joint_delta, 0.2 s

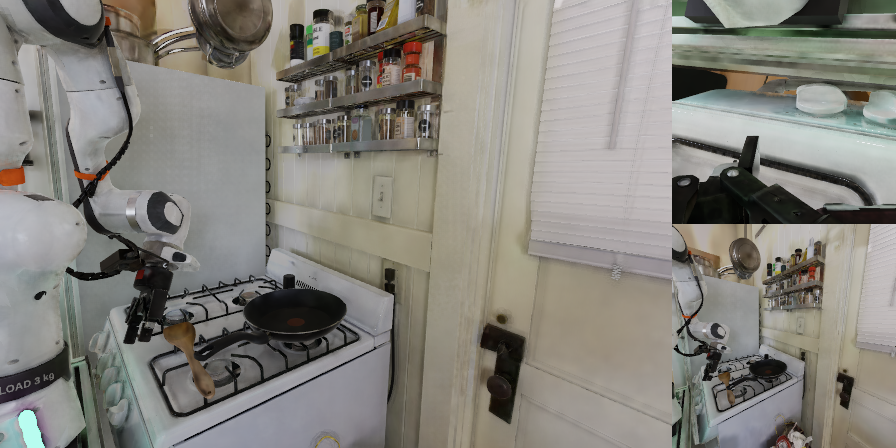R joints 34 -2 5 -162 -6 124 38, 167 110 81, -38 -44 -81, -18 90 -40, 87. Camera 76 -645 464, 63 75 -17, 77 -64 3

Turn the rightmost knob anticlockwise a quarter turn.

R493484495498500483485499
